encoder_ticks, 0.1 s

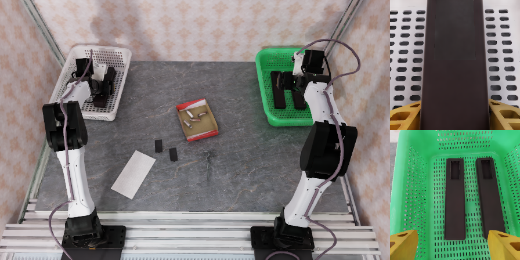R joints -9 113 95 -30 -4 -5, 530 -378 164, 66 -3 -75, -4 -100 0, 57. L joints 12 142 112 -22 8 12, 612 372 19, 60 -5 -80, -9 -100 0, 47. Camera -140 -20 981, 49 0 -87, 1 -100 0
1943,3331,3128,1701,1998,1987,57,2190,3667,3317,1792,2136,2187,47

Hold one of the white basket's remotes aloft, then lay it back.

1943,3331,3128,1701,1998,1987,56,2190,3664,3319,1783,2147,2189,8
